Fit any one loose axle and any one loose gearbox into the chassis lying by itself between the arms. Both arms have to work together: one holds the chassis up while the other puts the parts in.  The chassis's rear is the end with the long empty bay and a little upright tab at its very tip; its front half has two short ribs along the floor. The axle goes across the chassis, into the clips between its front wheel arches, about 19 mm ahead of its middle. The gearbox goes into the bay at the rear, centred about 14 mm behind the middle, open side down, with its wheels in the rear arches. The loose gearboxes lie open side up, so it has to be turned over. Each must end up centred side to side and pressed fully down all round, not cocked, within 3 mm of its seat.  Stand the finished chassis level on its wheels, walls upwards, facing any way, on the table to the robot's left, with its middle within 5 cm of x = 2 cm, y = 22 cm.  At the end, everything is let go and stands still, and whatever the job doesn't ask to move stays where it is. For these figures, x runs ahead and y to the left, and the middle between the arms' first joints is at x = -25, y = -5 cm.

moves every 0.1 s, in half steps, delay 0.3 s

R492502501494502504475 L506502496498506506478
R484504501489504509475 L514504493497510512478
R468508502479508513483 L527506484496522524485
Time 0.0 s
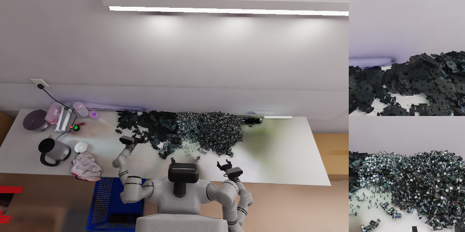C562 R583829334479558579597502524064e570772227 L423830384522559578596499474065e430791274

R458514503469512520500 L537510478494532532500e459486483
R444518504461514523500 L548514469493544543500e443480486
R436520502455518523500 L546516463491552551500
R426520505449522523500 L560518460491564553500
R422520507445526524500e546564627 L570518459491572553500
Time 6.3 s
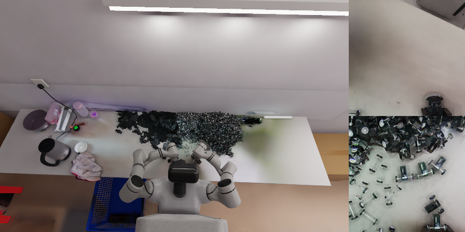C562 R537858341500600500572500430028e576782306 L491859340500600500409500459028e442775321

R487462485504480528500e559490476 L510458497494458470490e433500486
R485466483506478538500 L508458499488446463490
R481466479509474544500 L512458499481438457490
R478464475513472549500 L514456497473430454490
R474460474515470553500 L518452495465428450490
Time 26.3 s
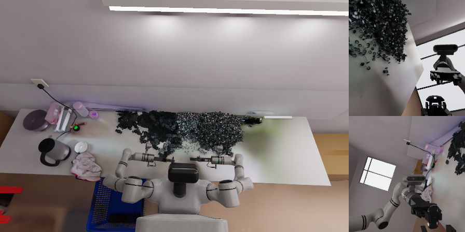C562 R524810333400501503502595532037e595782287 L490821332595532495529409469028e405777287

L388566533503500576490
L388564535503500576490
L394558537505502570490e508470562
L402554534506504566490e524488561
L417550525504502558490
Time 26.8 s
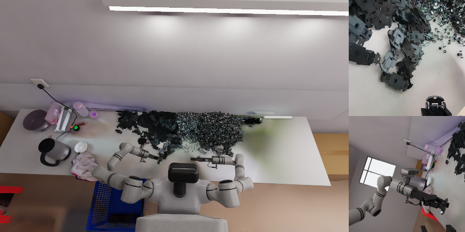C562 R524810333400501503502595532037e595781288 L464838338556583496579445471028e394761296

L431546525503502550490
L449542519502502536490
L465540512502502526490
L482534505501500514490
L496526502
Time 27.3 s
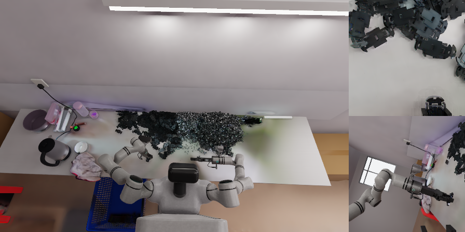C562 R524810333400501503502595532037e595781288 L442851345510600498595490471028e399758309

L500518502
L500514498
L500508498
L500504498
hold
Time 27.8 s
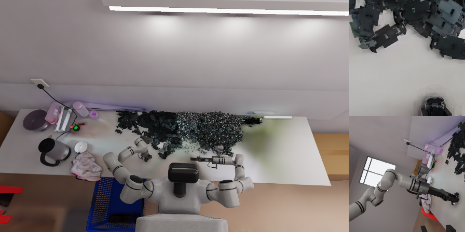C562 R524810333400501503502595532037e595781288 L437858347498600499596501470028e403761312

hold
L498502498500500502515
L498502498500500502515
L500500500498500500513
L506502498498500498505
L500500500500500500500
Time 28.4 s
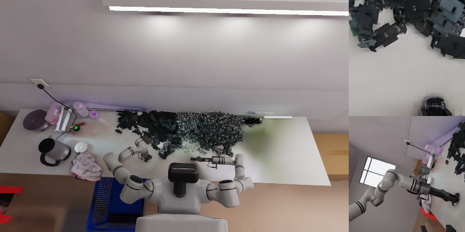C562 R524810333400501503502595532037e595781288 L437859347497600499596502470033e403761312

L500500500
hold
hold
hold
hold
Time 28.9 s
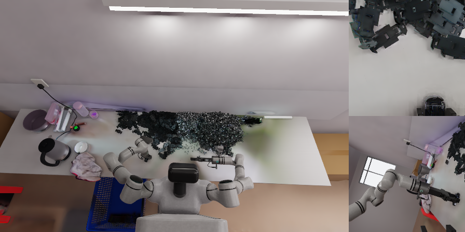C562 R524810333400501503502595532037e595781288 L437859347497600500595503470042e403761312

L498488500
L500474500
L495450492
L493434482
L484434469
L479440459
L482458463
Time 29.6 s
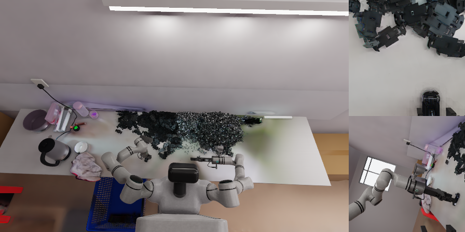C562 R524810333400501503502595532037e595781288 L437852345498600500595502470042e401758312

L484472471
L491486485
L496494494
L500498500
hold
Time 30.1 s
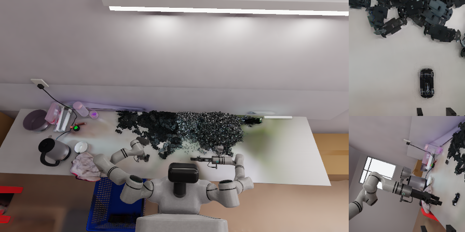C562 R524810333400501503502595532037e595781288 L434841338497600500595503470042e394751308

hold
hold
hold
hold
hold
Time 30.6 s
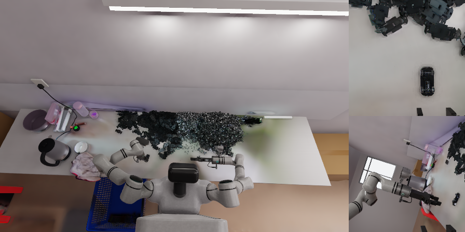C562 R524810333400501503502595532037e595781288 L434840337497600500595503470042e394751307

hold
hold
hold
hold
hold
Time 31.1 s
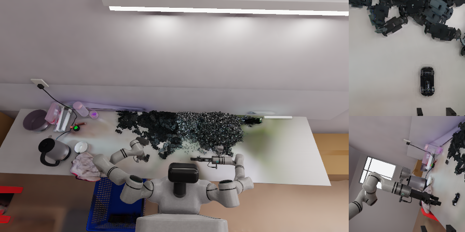C562 R524810333400501503502595532037e595781288 L434840337497600500595503470042e394751307

hold
hold
hold
hold
hold
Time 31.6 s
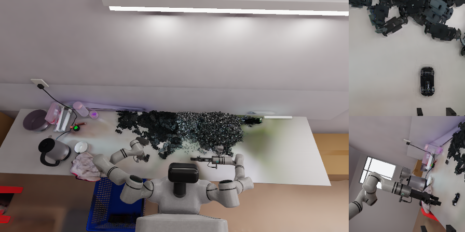C562 R524810333400501503502595532037e595781288 L434840337497600500595503470042e394751307

done
